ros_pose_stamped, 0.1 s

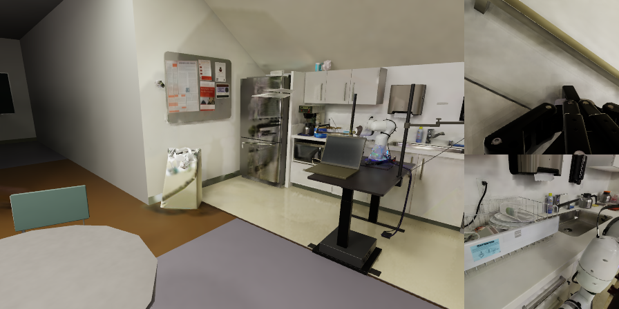R 401 401 -444, 64 12 -76, -47 84 -27, 0. Camera -3007 -694 587, 71 67 -23, 69 -73 0
pose: {position: {x: 0.4008, y: 0.4011, z: -0.4441}, orientation: {x: -0.281, y: 0.895, z: -0.042, w: 0.344}}
gripper: {position: 0.0004}

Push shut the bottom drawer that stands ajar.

pose: {position: {x: 0.3949, y: 0.3990, z: -0.4479}, orientation: {x: -0.286, y: 0.898, z: -0.039, w: 0.332}}
gripper: {position: 0.0000}
